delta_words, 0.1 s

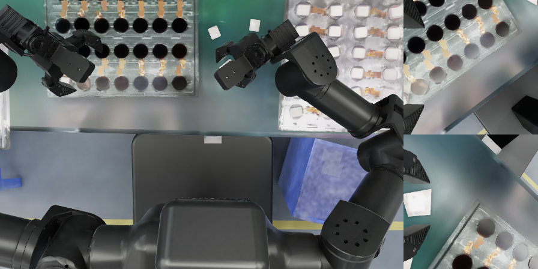R 72 1022 75, -28 94 -19, -60 -2 80, 65. L -283 942 68, 20 97 -15, -59 -1 -81, 108. Camera 1070, 0 100 -10, 100 0 0

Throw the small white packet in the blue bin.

R down 5 away 3 tipaway 2 ccw 5 tipright 4 open 1 L right 0 close 1
